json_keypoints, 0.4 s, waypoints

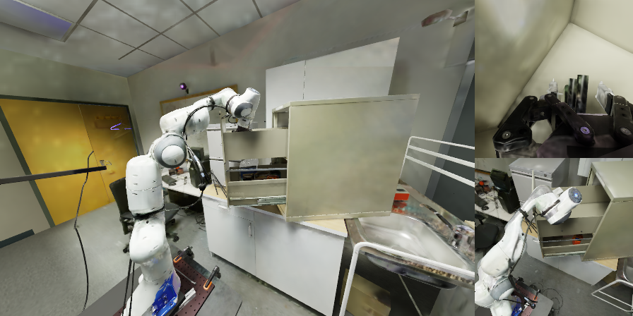R 604 -58 552, 31 51 -80, 90 -44 6, 56. Camera -168 -561 658, 80 55 -24, 55 -83 -6
{"arm": {"points": [567.2, -118.8, 648.6, 569.8, -40.8, 549.8, 638.1, -74.4, 554.5]}}

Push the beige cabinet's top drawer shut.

{"arm": {"points": [550.8, -138.9, 716.9, 565.6, -74.1, 611.6, 627.2, -93.0, 629.9]}}
